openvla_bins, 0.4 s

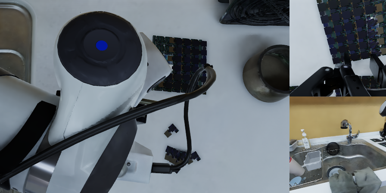R -72 33 659, -10 21 97, -98 -17 -7, 32. Camera 699, 12 -23 -97

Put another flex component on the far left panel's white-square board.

163 131 132 123 137 165 92
